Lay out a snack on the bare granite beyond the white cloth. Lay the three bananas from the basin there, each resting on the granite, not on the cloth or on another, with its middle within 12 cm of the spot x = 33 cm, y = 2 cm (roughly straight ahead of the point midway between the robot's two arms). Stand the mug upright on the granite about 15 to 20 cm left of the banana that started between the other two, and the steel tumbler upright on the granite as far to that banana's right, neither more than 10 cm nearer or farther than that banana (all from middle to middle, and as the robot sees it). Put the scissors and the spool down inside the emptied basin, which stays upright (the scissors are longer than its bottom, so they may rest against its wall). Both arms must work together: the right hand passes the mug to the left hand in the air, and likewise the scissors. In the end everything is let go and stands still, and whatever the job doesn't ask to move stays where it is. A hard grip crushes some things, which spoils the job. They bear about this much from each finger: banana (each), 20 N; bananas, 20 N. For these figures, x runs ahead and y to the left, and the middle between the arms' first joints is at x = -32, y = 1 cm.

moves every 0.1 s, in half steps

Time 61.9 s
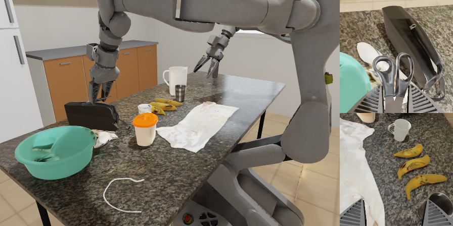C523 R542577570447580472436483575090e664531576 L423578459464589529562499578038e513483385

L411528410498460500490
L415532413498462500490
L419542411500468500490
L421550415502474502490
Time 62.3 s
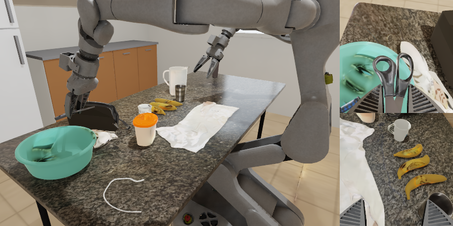C523 R542577571447580472436483575090e664531576 L405584441458589519541500591038e510485390

L425558416500478502490
L430560422500482502490
L450570444500488502490e481540539
L471578462500492502490e485548531
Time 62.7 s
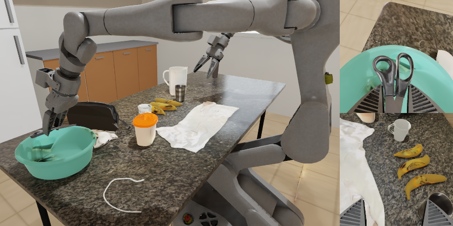C523 R542577571447580472436483575090e664531576 L392595427453587515530500596037e506490398

L500596480
L507590489
L508574499
L510564499
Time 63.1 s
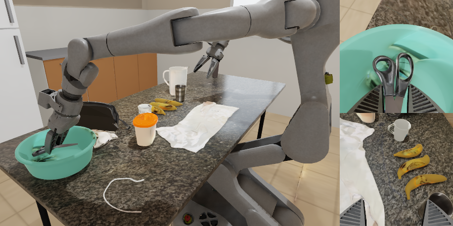C523 R542577571447580472436483575090e664531576 L392611425453587513529501596037e505497401

L508548503
L508540503
L506520504500500498521
L506508504502500498521
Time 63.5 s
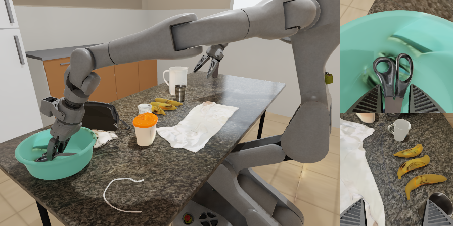C523 R542577571447580472436483575090e664531576 L393616425453588513529501596048e504500403

L506502504502500498515
L504502502
L504502504
L506502504
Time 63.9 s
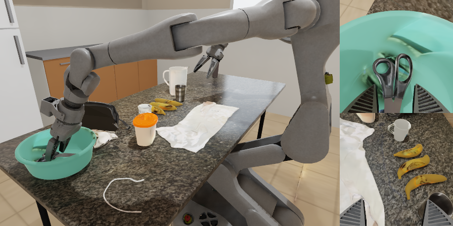C523 R542577571447580472436483575090e664531576 L393616425454588513528501596056e504500403

L506502502
L504502502
hold
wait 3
L508482499
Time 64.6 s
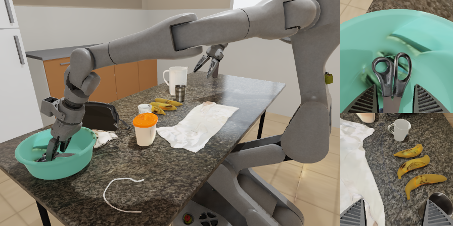C523 R542577571447580472436483575090e664531576 L394616425454588514529500596056e505500402

L514462497
L516428495
L520408498500500504500
L520398504501500508500e536466425
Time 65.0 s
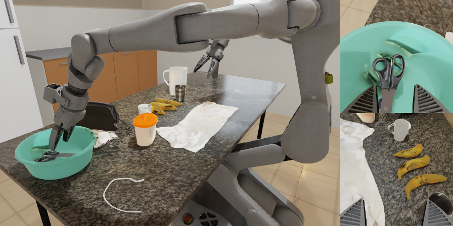C523 R542577571447580472436483575090e664531576 L398602426453587514529500596056e508494391

L518398505501500508500
L516426503500500506500
L507440507
L502466504
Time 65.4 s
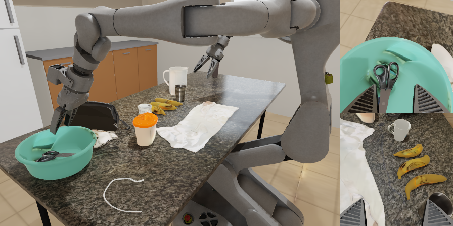C523 R542577571447580472436483575090e664531576 L401589428451586515529500596056e513490383

L498484500e507502491
L498494498e505504492
L505512490
L501506490
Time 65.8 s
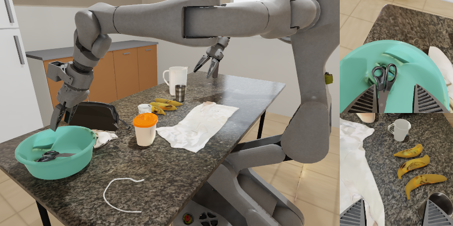C523 R542577571447580472436483575090e664531576 L401588428451586515529500596056e514490383

L499502492
L494496496
L496496498
L496496500
